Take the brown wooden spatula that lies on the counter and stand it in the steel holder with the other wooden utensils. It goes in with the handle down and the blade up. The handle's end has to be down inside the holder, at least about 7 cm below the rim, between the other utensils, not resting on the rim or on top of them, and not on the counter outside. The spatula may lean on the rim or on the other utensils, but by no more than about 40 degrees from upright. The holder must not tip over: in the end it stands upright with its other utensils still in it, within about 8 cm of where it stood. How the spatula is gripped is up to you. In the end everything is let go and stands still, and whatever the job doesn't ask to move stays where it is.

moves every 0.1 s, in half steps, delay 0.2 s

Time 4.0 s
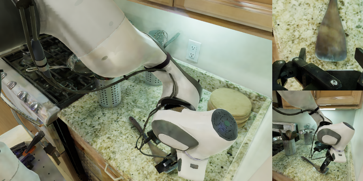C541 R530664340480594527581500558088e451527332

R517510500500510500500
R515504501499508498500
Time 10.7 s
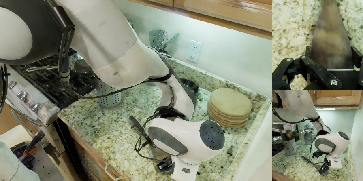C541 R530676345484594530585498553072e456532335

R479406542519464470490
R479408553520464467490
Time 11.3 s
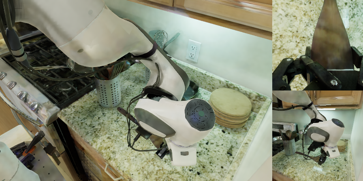C541 R529659352494592538568477569072e443521331

R482410562519464463490
R482410562519466463490
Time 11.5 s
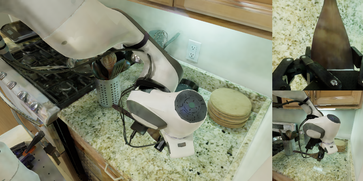C541 R527651359499590543556465575072e436517329

R485410563519466463490
R483410564518466461490
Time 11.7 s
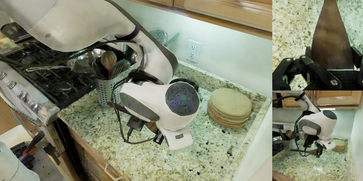C541 R526645364503588547546457578072e431514328

R483410564518464461490
R482410566518464461490
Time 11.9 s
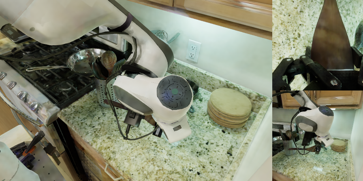C541 R524638368506585552535449579072e426513326

R480410567516464462490
R476410568516464462490
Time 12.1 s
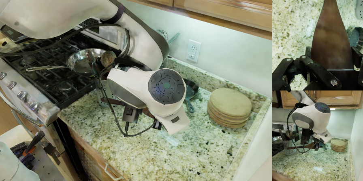C541 R523632373510582557522443579072e421511325

R472408570519462463490
R468408569519462463490
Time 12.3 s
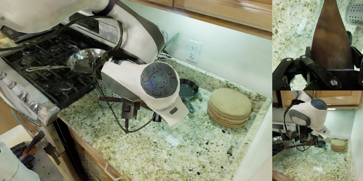C541 R522626378512578561510438578072e417510324

R465406568519462465490
R463406567519462465490
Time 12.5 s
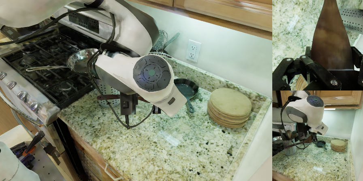C541 R520620383514575565496435576072e413509323

R460406566519460465490
R455408563519460465490
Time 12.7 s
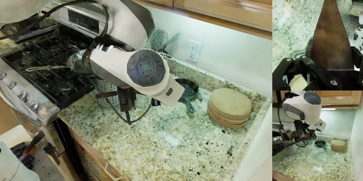C541 R518614388514570570484432572072e409509322

R453410562517460466490
R449410559517460466490
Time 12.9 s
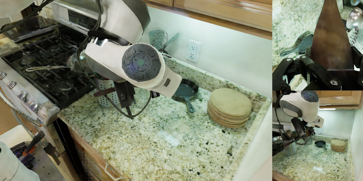C541 R516609391513567573474431568072e406508320

R447410558517460466490
R444412557519458465490
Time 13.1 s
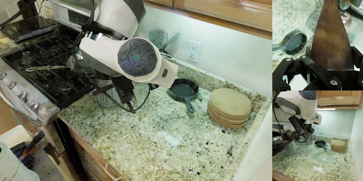C541 R511602397511562578459432560072e402508319

R443414553519458465490
R439416550517458466490
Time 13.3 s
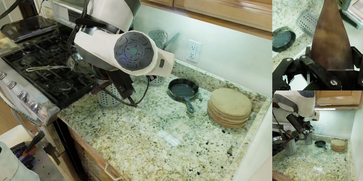C541 R507596401508558581447434553072e399508317

R439418548517458466490
R436418545518458468490
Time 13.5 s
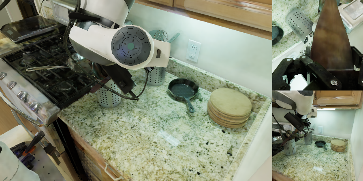C541 R503591405504554584437437544072e396508316

R435420543518458468490
R436422541518458468490
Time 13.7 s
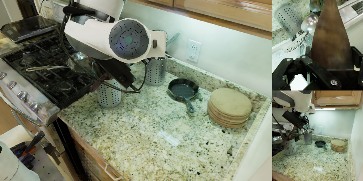C541 R498586408500551586427441535072e394509314

R437424538520458467490
R439428537521458469490
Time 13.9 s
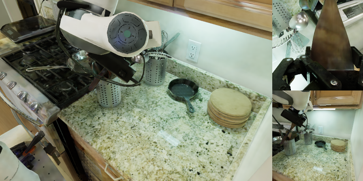C541 R492581411495548588420446524072e391509312

R441428537519456470490
R443432536519456470490
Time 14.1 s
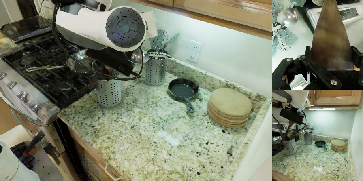C541 R487576414489544589414452514072e390509311

R447434535519456470490
R450440531518456468490
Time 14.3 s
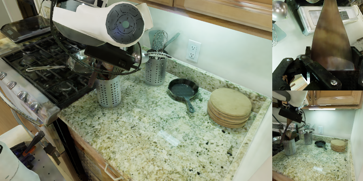C541 R481572416483541589409458502072e389510310

R453444530518456468490
R462452525515460471490
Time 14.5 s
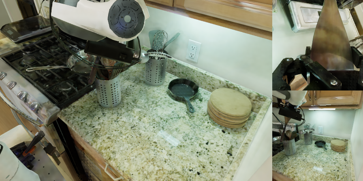C541 R478569418478539589407463493072e389510309

R473462519512466474490
R482472515510470479490
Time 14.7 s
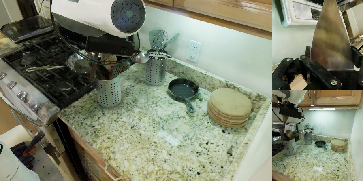C541 R472565421470536589406473479072e389510309

R491482510506474483490
R495488510505474483490
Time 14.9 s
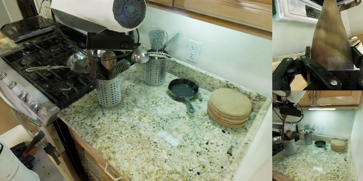C541 R469562422466534588406480472072e389510308

R497492510506474481490
R498492511506472481490
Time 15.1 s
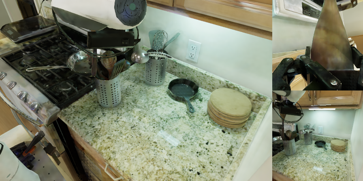C541 R467561423463533587407484466072e390510308

R502494512505476483490
R508498510505476483490
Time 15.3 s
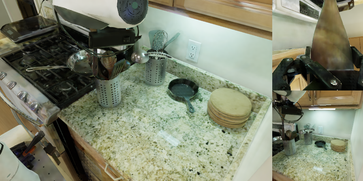C541 R465561423460533586408489461072e391510308

R509502507505476483490
R513502506501480487490
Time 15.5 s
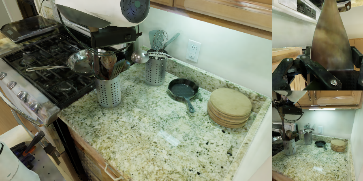C541 R464560424457532584410494457072e392509309

R515502505499486492490
R517500505498490494490
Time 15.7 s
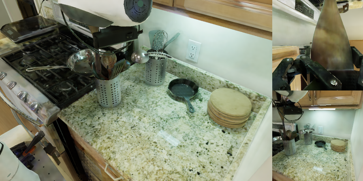C541 R463560424455532583412498453072e393509310

R514498503497492497490
R514496503497492497490
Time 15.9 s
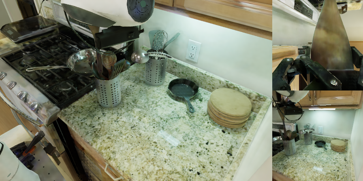C541 R464561424454532583412500452072e394509310

R514496503497492497490
R514498503497494497490
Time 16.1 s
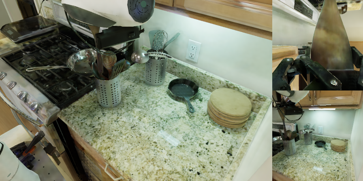C541 R464561424454532583413500451072e394509310

R512500504
R508500504
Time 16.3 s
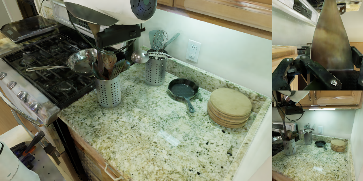C541 R464560424453533582414500450072e395509311

hold
hold
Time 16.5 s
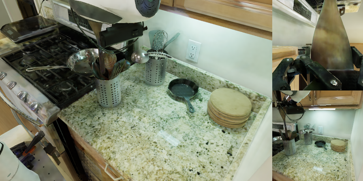C541 R465561424452534581414500449072e397509312

R497498497
R497498497
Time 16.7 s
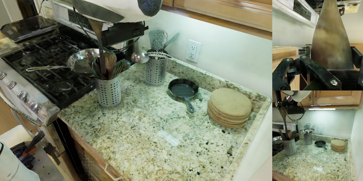C541 R466561425452535580414500448072e397509313

R497498497
R497498497
R495498498
R495498498
R495498498
R495498498
R495500498
R497502497
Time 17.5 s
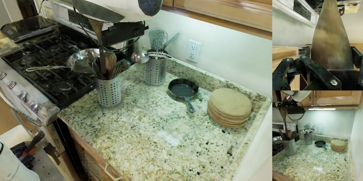C541 R466560425452534580414501448072e397509313

R497502497
R497504499
